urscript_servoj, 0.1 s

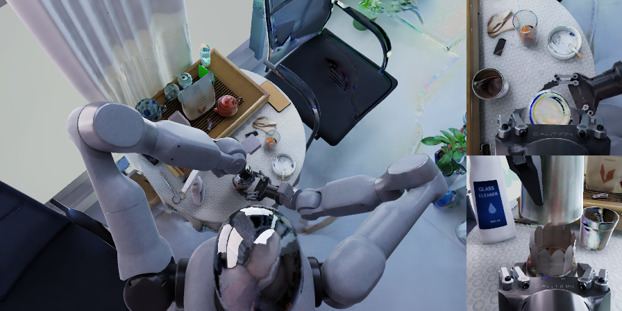R joints 20 44 -113 109 62 24 19, 365 -11 34, 44 75 -50, 87 -50 0, 75. L joints 113 76 -73 -119 -143 23 -24, 360 -15 159, 16 -19 -97, -78 -62 0, 70. Camera -10 46 1311, 35 -2 -94, -1 -100 2
servoj([0.3437, 0.7685, -1.9719, 1.9051, 1.0762, 0.4197, 0.3275]) # right
rq_move(66) # right
servoj([1.9759, 1.3334, -1.2692, -2.0745, -2.4933, 0.4093, -0.4218]) # left
rq_move(79) # left

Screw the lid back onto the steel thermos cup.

rq_move(108) # right
servoj([1.9900, 1.3370, -1.2678, -2.0679, -2.4855, 0.4035, -0.4249]) # left
rq_move(129) # left
